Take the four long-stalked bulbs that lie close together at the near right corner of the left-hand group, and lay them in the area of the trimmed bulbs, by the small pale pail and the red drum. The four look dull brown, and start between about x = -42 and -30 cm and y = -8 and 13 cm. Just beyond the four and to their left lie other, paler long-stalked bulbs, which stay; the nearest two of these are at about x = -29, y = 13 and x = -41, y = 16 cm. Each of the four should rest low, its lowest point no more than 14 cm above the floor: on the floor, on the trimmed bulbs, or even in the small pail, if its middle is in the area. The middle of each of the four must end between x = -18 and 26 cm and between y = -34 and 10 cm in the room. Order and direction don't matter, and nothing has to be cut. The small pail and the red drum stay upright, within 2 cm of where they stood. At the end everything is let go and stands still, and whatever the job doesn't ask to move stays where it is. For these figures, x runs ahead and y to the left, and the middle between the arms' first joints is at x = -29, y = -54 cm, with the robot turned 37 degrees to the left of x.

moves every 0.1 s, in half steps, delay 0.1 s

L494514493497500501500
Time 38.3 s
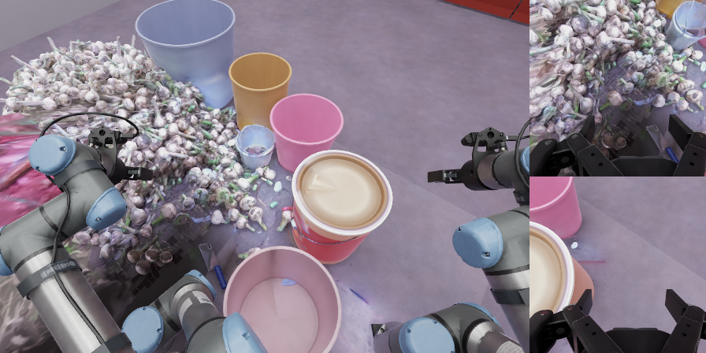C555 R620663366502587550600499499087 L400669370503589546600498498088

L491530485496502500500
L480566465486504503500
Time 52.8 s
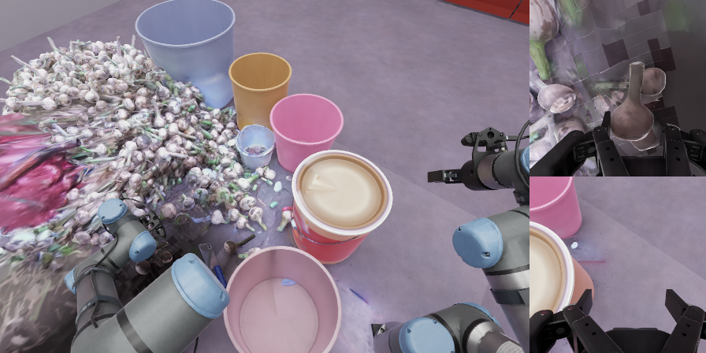C555 R620663366502587550600499499087 L387750346500600500558500419052

L508474508
L503488503
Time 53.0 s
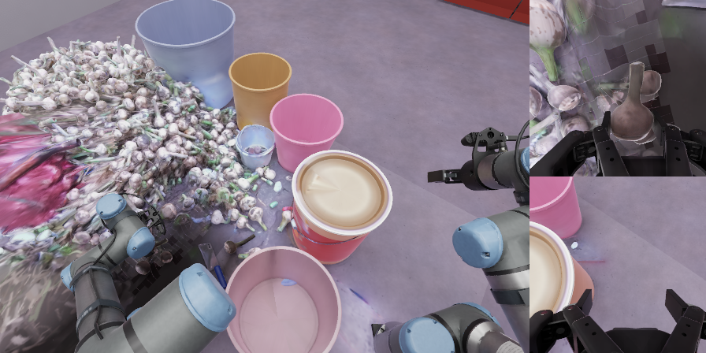C555 R620663366502587550600499499087 L388748347500600501558500418052

hold
hold
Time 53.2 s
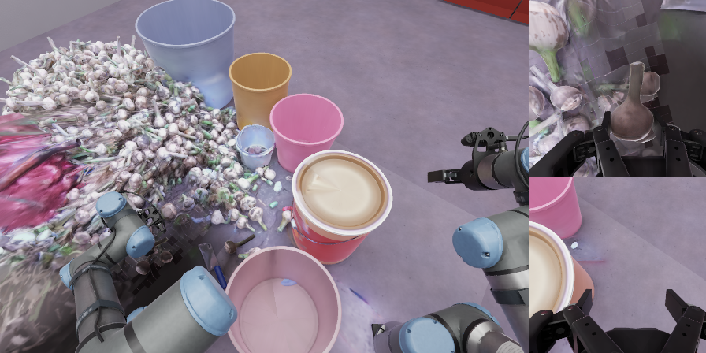C555 R620663366502587550600499499087 L388748347500600501558500418052

L512498514500498500490
L523498527500494500490
L551498563500482500490
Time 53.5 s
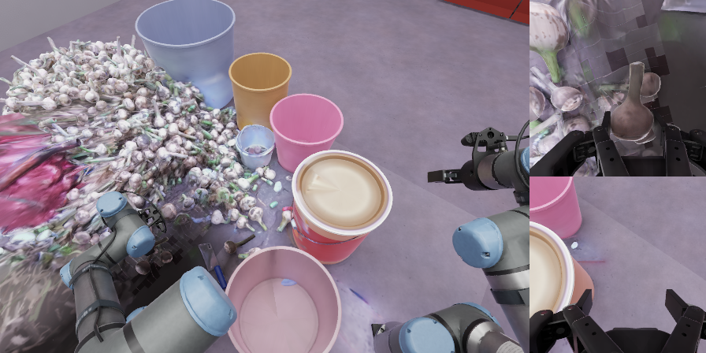C555 R620663366502587550600499499087 L390748349500600501559500419052

L571498587500472500490
L592496610500462500490
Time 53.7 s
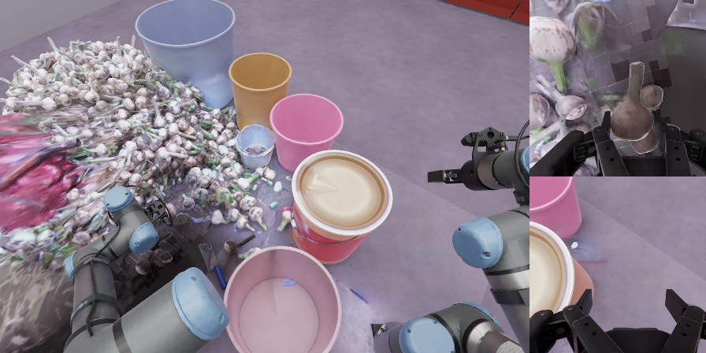C555 R620663366502587550600499499087 L395747357500600501565500424052

L595496613500456500490
L598496616500454500490
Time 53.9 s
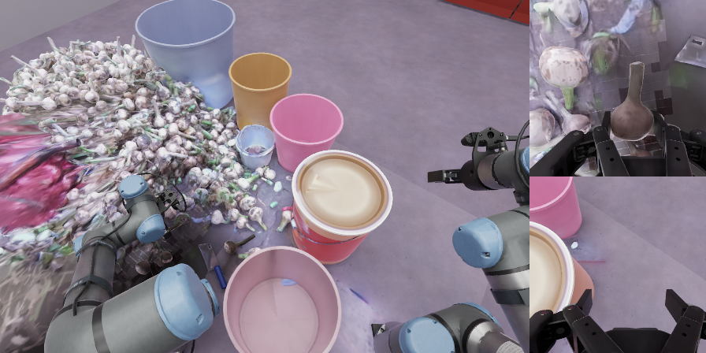C555 R620663366502587550600499499087 L404747367500600501575500434052

L598498616500456500490
L585534600500468500490
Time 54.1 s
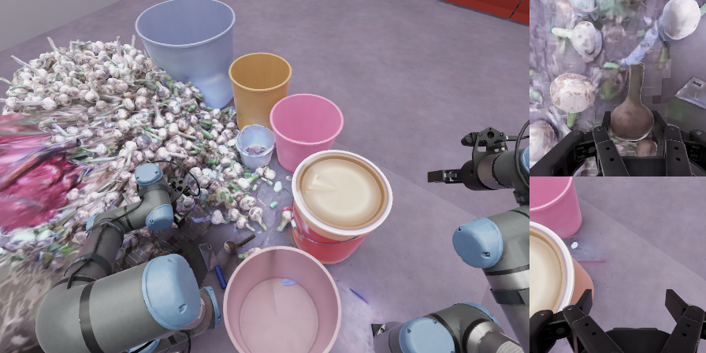C555 R620663366502587550600499499087 L415747380500600501585501447052

L569572582500476500490
L538592543500490500490
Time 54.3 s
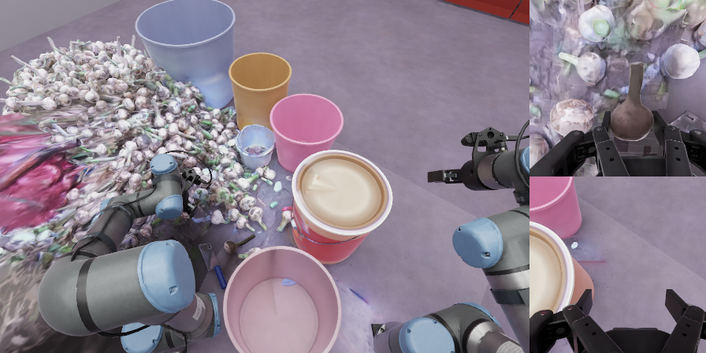C555 R620663366502587550600499499087 L420752385500600501588500452052

L515580520
L500556500
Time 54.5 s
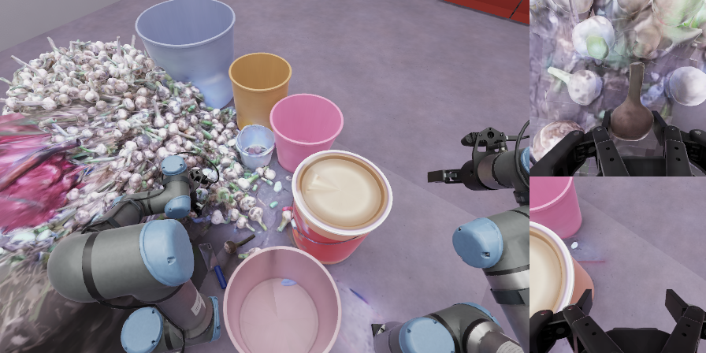C555 R620663366502587550600499499087 L422761388500600501589501454052

L500540500
L501520498
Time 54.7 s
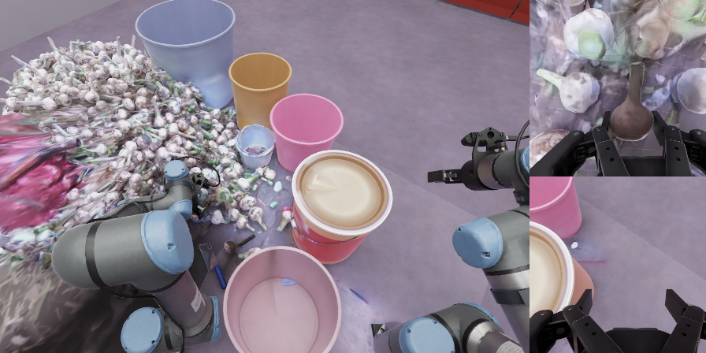C555 R620663366502587550600499499087 L422764388500600501589501453052

L501512498
L501504498500500500514
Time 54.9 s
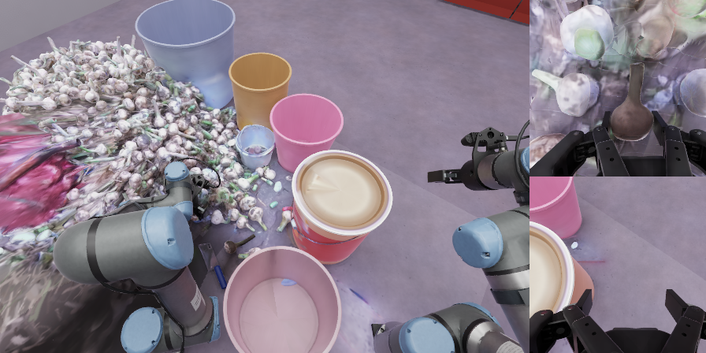C555 R620663366502587550600499499087 L422765388500600501589501453052

L500502500500500500514
L501502498500500500514
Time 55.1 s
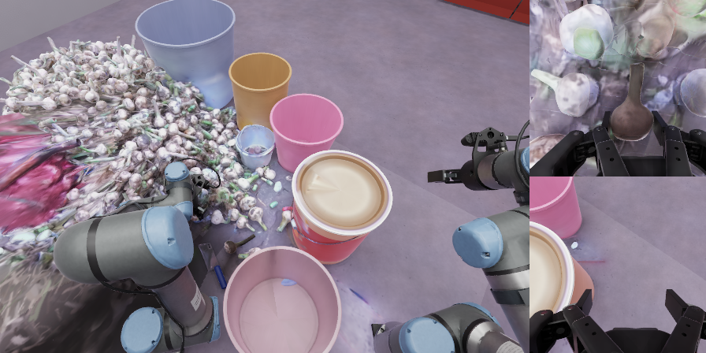C555 R620663366502587550600499499087 L422765388500600501589501453054

L501502498500500500511
hold
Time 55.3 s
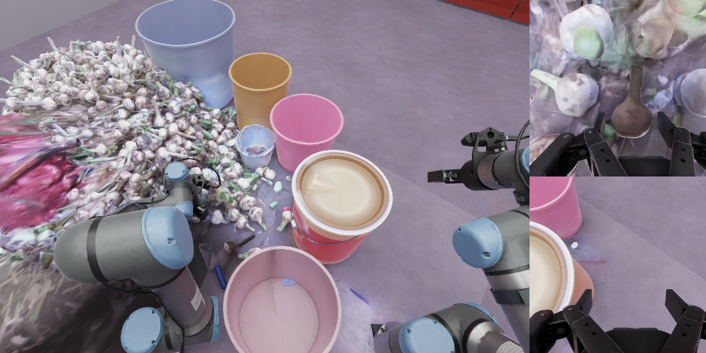C555 R620663366502587550600499499087 L422765388500600501589501453065

hold
hold
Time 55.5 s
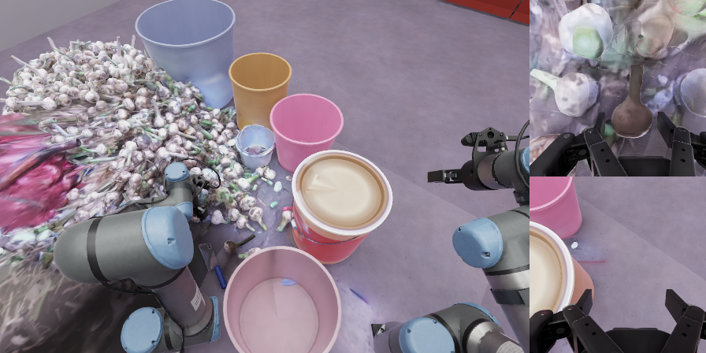C555 R620663366502587550600499499087 L422765388500600501589501453065

L500484500
L500468500
L496426494500494500494
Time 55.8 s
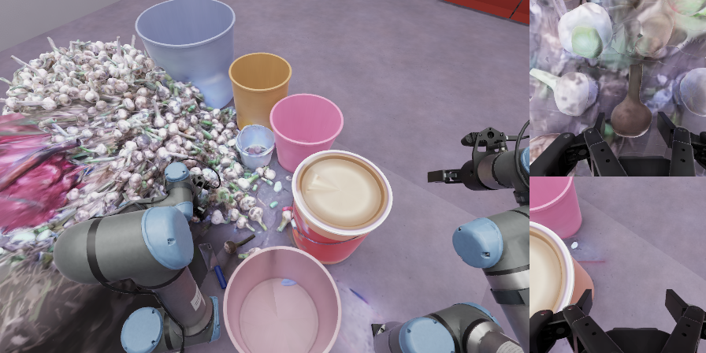C555 R620663366502587550600499499087 L422763387500600501589501453065

L490398487500486500494
L470404448500458500494
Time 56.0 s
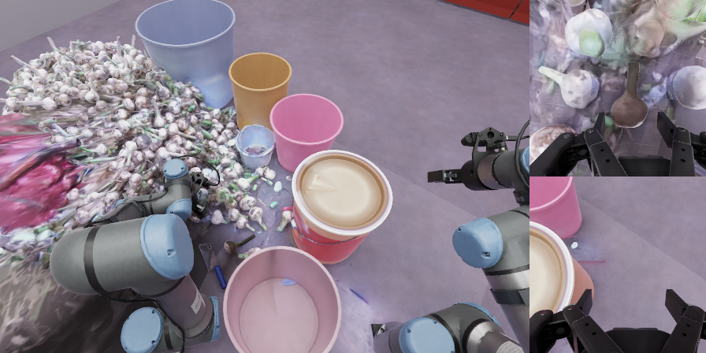C555 R620663366502587550600499499087 L421752385500600500591500459059

L452434414500434500500
L440474387500414500500
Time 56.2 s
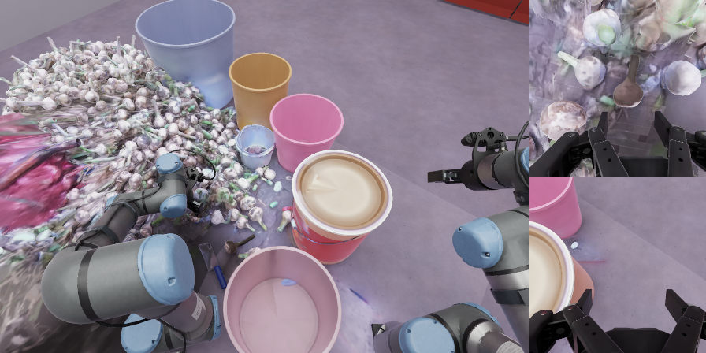C555 R620663366502587550600499499087 L416747377500600500598500480059

L441490390501410503500
L443506390499408502500
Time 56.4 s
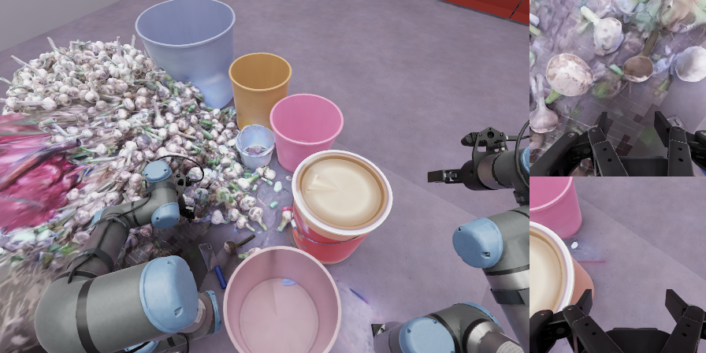C555 R620663366502587550600499499087 L412747369500600500600500502059

L442508392500408500500
L444524397500416500500
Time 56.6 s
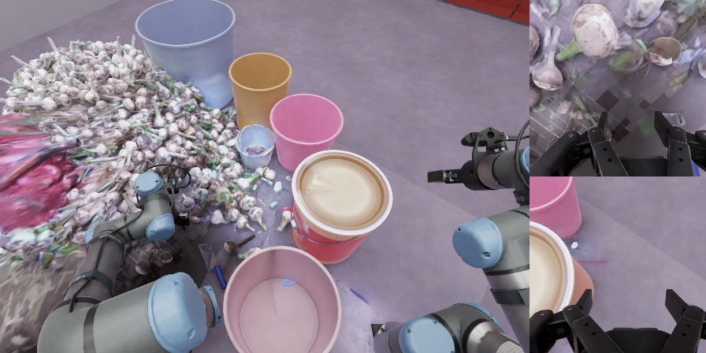C555 R620663366502587550600499499087 L407748360499600499595501530059

L445538400502422501500
L462542427500448500500
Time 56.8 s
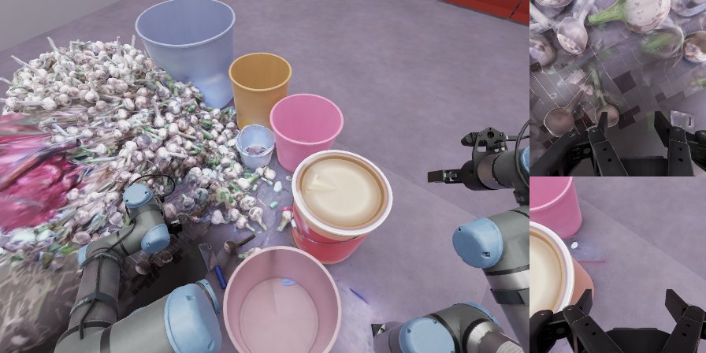C555 R620663366502587550600499499087 L401752349499600500582501557059

L473534451500468500500
L490518483500490500500
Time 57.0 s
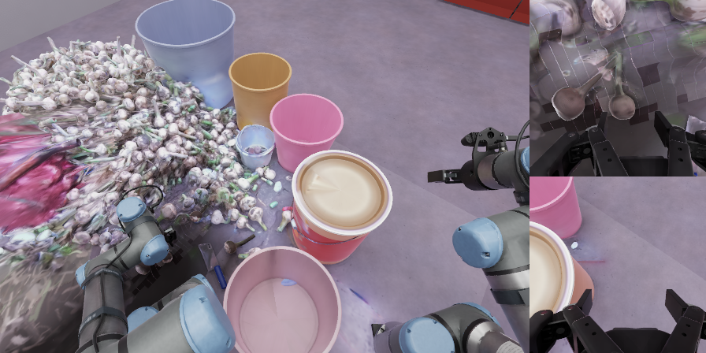C555 R620663366502587550600499499087 L400754345500600499578501563059

L495508491
L498498499
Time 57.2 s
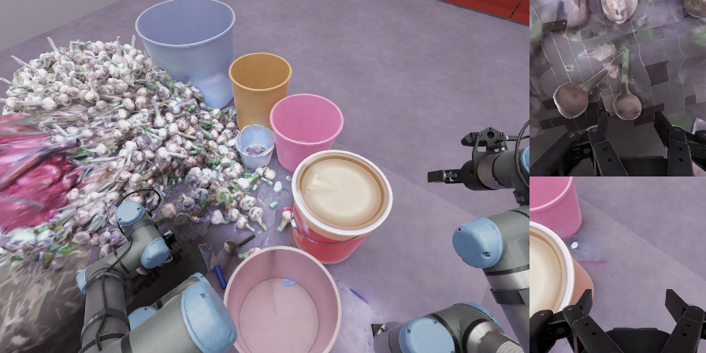C555 R620663366502587550600499499087 L399755344499600499577501564059

hold
hold
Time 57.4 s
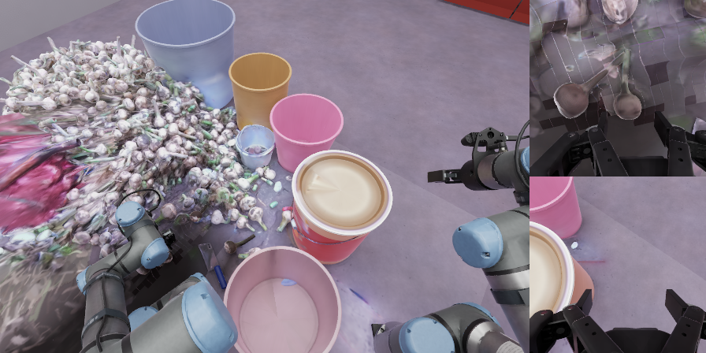C555 R620663366502587550600499499087 L399755344499600499577501564059

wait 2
L498512499
L498526499
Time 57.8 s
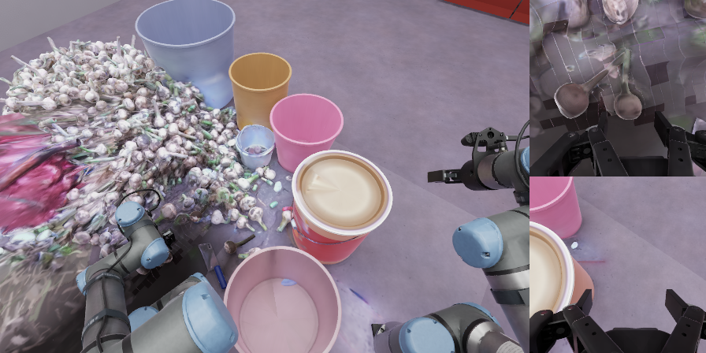C555 R620663366502587550600499499087 L399755344499600500577501564059

L498536499
L498536499500498500500
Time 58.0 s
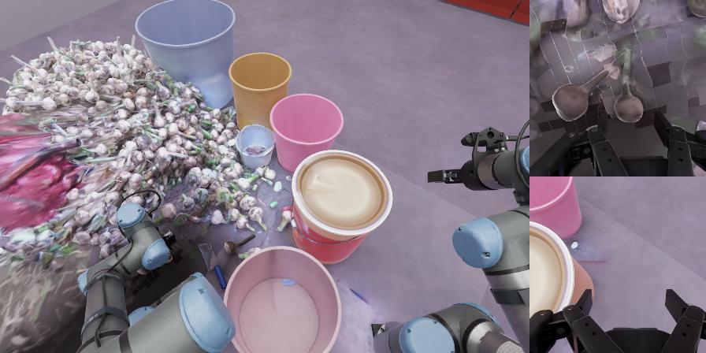C555 R620663366502587550600499499087 L399759344499600500577501564059

L498536499
L501536498
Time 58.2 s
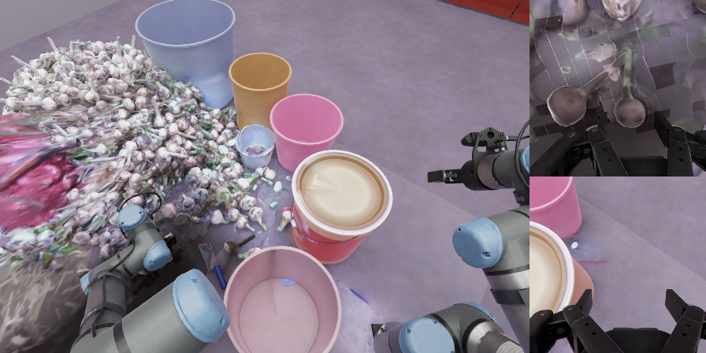C555 R620663366502587550600499499087 L398762344499600500576501565059

L501534498
L500532500
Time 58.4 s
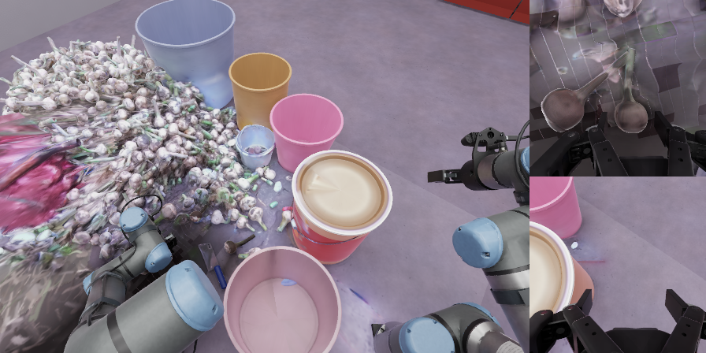C555 R620663366502587550600499499087 L399765344499600500576501565059

L500520500
L502508501
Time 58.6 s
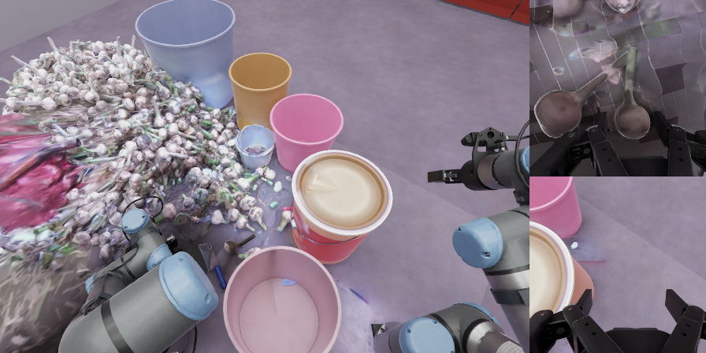C555 R620663366502587550600499499087 L398767344499600500576501565059

hold
hold
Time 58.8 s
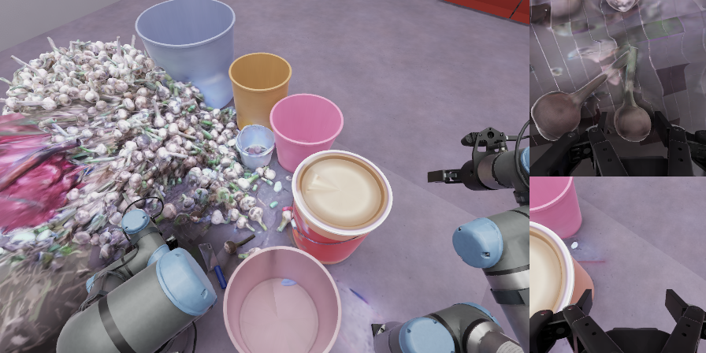C555 R620663366502587550600499499087 L399767344499600500576501565059

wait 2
L500500500500500500491
L500498500500500500491
L500496500500500500485
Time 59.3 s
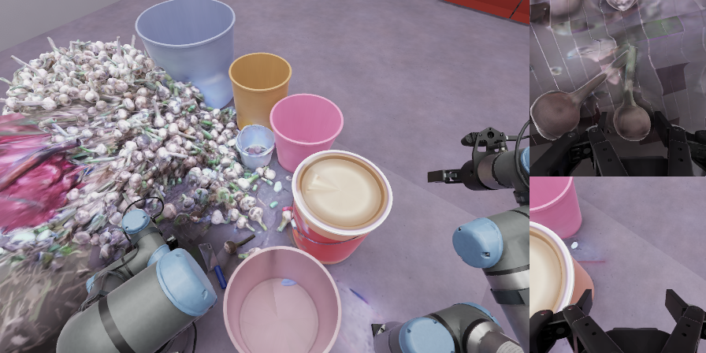C555 R620663366502587550600499499087 L399767344499600500576501565051

L500496500500500500493
L500496500500500500486
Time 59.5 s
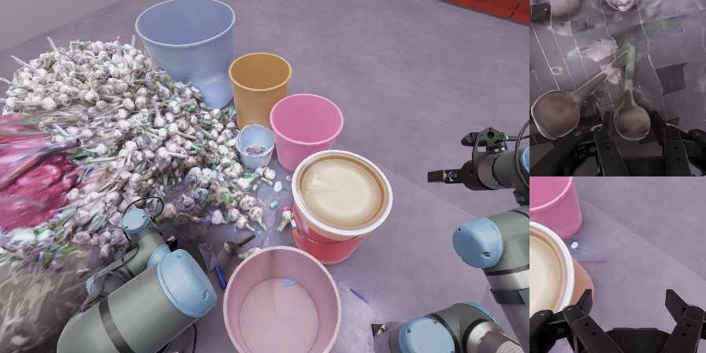C555 R620663366502587550600499499087 L399767344499600500576501565045

L500496500500500500491
L500490500500500500460
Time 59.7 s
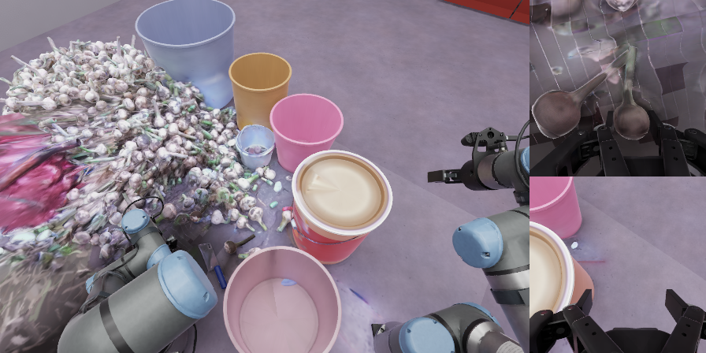C555 R620663366502587550600499499087 L399766344499600500576501565043

L500486500500500500460
L500472500500500500460
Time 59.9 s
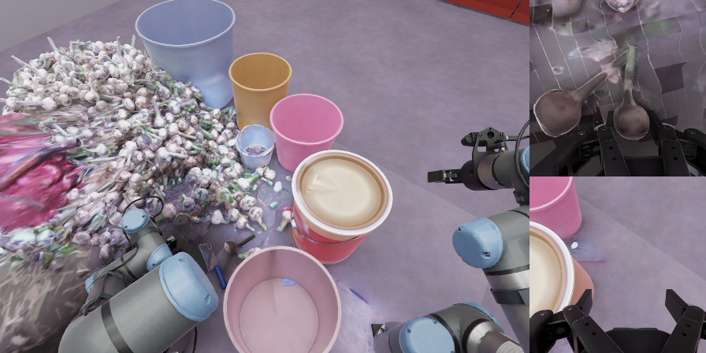C555 R620663366502587550600499499087 L399765344499600500576501565043

L500462500
L503434503
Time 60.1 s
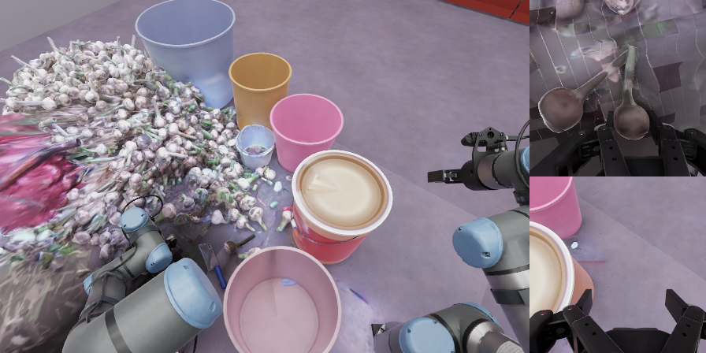C555 R620663366502587550600499499087 L399761344499600499576501565043

L508414508
L510420511
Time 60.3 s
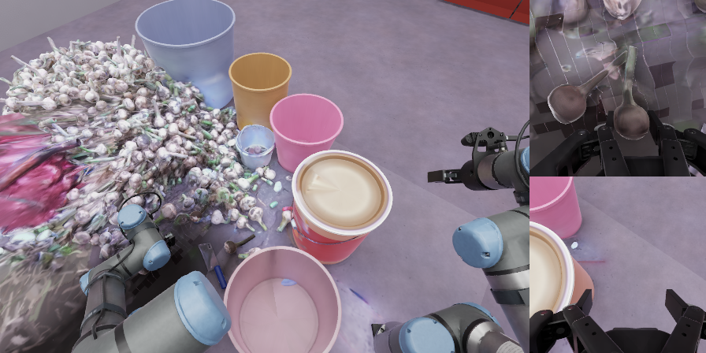C555 R620663366502587550600499499087 L399755345499600499576501565043

L512442512
L508476508
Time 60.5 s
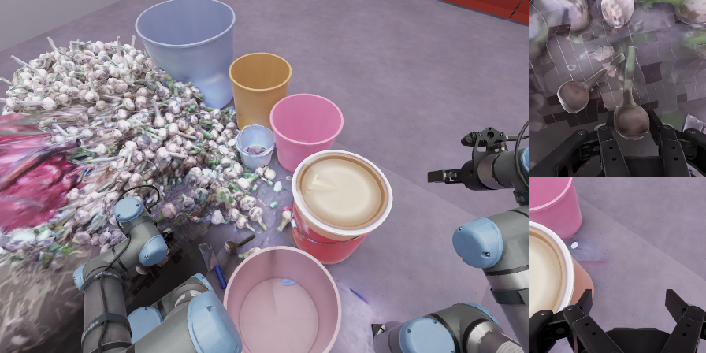C555 R620663366502587550600499499087 L400749346499600500576501565043

L503488503
hold
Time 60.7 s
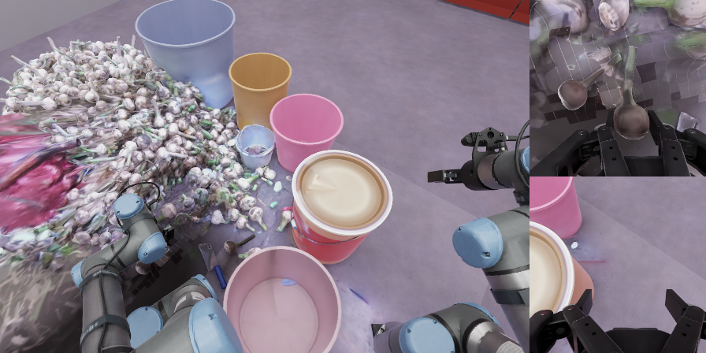C555 R620663366502587550600499499087 L401748346499600500576501565043

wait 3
L516500513500506500490
L532500527500512500490
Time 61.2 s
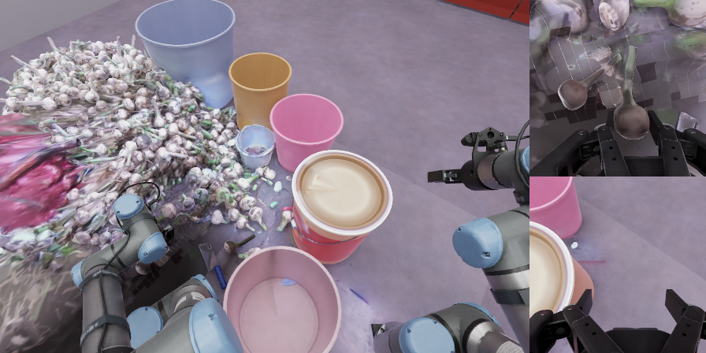C555 R620663366502587550600499499087 L402748347499600500577501563043

L570498559500534500490
L594496580500552500490
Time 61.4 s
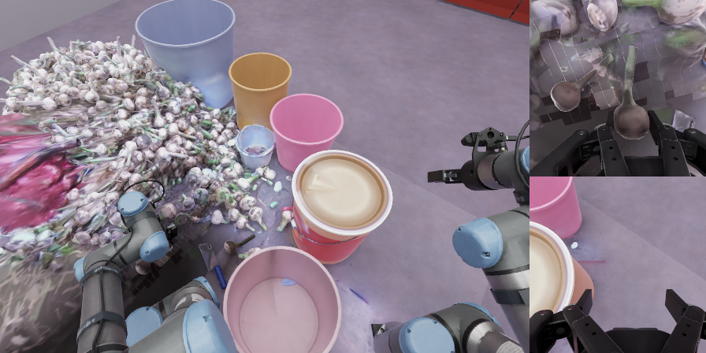C555 R620663366502587550600499499087 L409747353499600500584501555043

L618496601500572500490
L620496604500578500490
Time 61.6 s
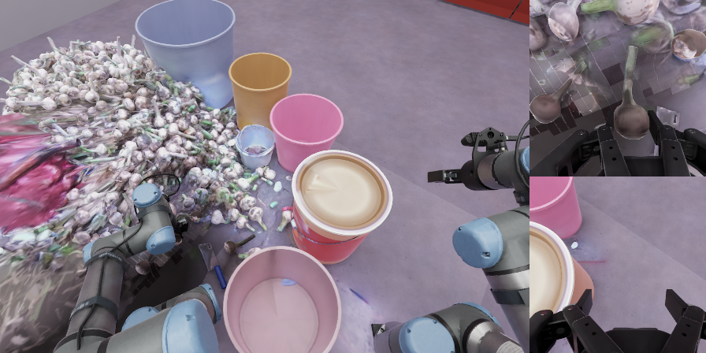C555 R620663366502587550600499499087 L416747359499600500591501540043

L608534593500568500490
L593570577500552500490
